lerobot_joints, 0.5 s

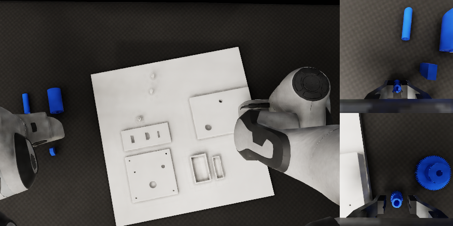R joints 9 29 -5 -133 8 162 40, 509 -227 24, 0 0 -100, 5 -100 0, 36. L joints 14 26 2 -142 -4 169 48, 440 380 17, 0 0 -100, 28 -96 0, 12. Camera 276 35 1121, 21 0 -98, 0 -100 0
{"right_j1.pos": 8.9, "right_j2.pos": 29.5, "right_j3.pos": -5.0, "right_j4.pos": -132.9, "right_j5.pos": 7.5, "right_j6.pos": 161.9, "right_j7.pos": 39.6, "right_grip.pos": 46, "left_j1.pos": 14.3, "left_j2.pos": 26.3, "left_j3.pos": 1.6, "left_j4.pos": -142.3, "left_j5.pos": -4.4, "left_j6.pos": 168.5, "left_j7.pos": 48.4, "left_grip.pos": 15}

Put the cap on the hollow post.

{"right_j1.pos": 8.9, "right_j2.pos": 29.5, "right_j3.pos": -5.0, "right_j4.pos": -132.9, "right_j5.pos": 7.8, "right_j6.pos": 161.9, "right_j7.pos": 39.6, "right_grip.pos": 46, "left_j1.pos": 4.7, "left_j2.pos": 12.5, "left_j3.pos": -0.2, "left_j4.pos": -146.4, "left_j5.pos": 0.0, "left_j6.pos": 158.8, "left_j7.pos": 44.7, "left_grip.pos": 0}
